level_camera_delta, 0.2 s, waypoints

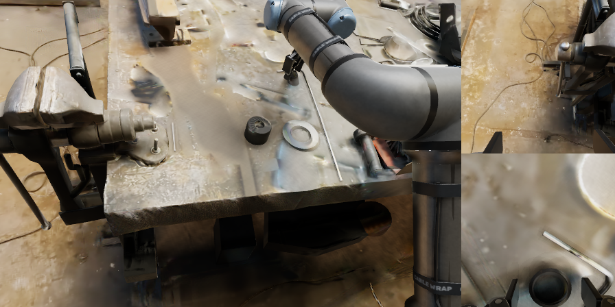R 309 684 851, 0 100 0, 66 0 75, 65. L -454 337 169, -16 88 45, 95 0 33, 88. Camera 712, 12 80 58, 99 -15 0

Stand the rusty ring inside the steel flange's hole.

R500502500500500500501 L500500500500500500501
